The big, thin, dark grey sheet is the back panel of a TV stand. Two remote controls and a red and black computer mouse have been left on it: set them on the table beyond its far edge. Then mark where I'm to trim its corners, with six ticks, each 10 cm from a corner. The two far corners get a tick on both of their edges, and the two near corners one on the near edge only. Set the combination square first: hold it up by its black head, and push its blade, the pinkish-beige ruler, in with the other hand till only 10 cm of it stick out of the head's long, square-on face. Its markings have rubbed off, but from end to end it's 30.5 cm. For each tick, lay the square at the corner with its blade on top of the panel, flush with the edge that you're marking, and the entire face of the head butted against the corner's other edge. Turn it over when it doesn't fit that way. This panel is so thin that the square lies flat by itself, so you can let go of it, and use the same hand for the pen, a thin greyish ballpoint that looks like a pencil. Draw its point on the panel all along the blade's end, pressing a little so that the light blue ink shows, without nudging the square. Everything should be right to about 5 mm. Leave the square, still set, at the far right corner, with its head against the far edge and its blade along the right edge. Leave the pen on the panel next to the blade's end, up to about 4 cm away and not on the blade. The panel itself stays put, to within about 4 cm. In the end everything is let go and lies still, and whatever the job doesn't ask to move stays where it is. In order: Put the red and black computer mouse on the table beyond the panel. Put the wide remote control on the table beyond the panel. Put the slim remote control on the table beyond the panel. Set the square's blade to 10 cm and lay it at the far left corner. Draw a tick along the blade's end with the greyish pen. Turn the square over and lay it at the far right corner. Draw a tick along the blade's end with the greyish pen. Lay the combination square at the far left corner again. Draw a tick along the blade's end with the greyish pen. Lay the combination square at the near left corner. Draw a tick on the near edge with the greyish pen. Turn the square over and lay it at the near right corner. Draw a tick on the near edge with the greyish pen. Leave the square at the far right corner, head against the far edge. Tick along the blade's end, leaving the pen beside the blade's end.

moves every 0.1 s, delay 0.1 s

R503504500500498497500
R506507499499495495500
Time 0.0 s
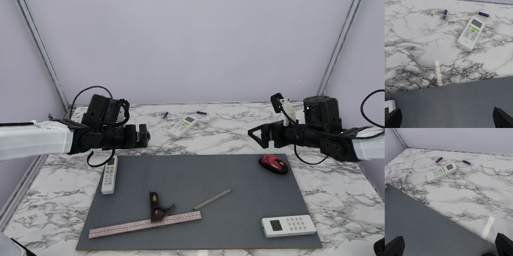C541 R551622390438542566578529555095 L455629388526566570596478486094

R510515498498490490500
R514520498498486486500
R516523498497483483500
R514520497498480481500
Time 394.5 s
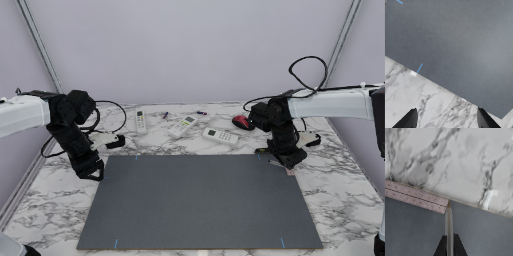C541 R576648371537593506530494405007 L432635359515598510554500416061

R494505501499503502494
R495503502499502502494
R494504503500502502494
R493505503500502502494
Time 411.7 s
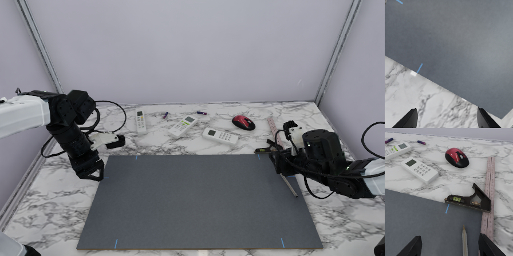C541 R566637379473550582596506528059 L432635359515598510554500416061

R507505495495504495500
R505498499498504498500
R503494501500503499500
R501492502
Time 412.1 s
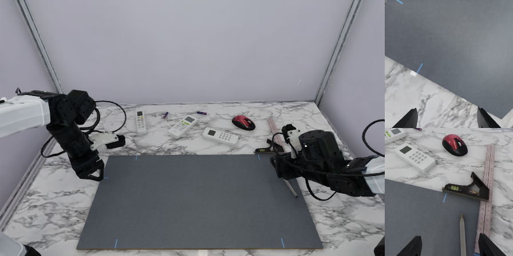C541 R568640377477557579596503526059 L432635359515598510554500416061

R500491503
R499490503
R499493502
R500496501
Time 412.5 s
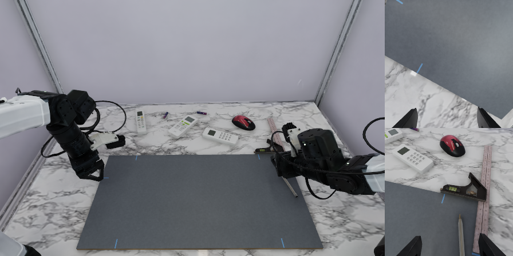C541 R568638377478557580597502525059 L432635359515598510554500416061

hold
hold
hold
hold
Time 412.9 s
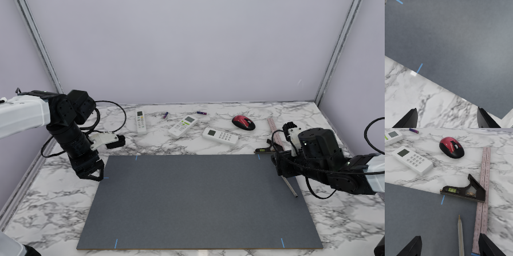C541 R568638377479556580597502524059 L432635359515598510554500416061

hold
hold
hold
hold
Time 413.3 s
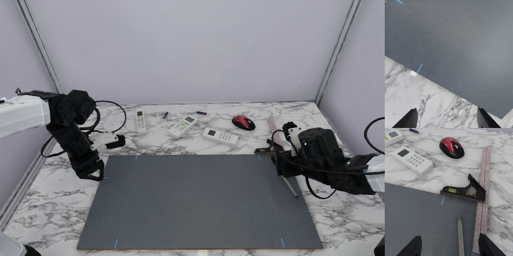C541 R568638377479556580597502524059 L432635359515598510554500416061

hold
hold
hold
hold
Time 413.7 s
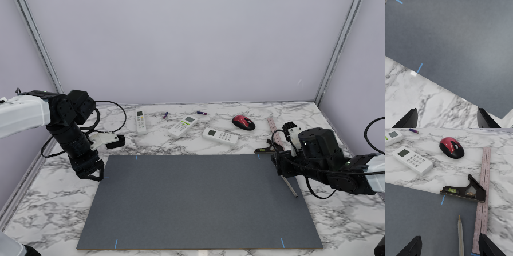C541 R568638377479556580597502524059 L432635359515598510554500416061

hold
hold
hold
hold
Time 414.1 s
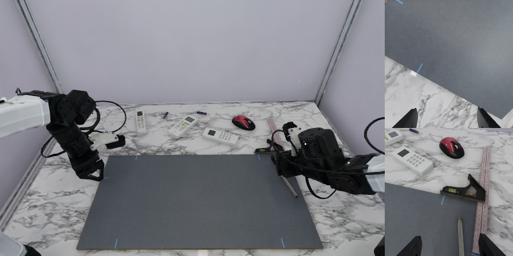C541 R568638377479556580597502524059 L432635359515598510554500416061

done
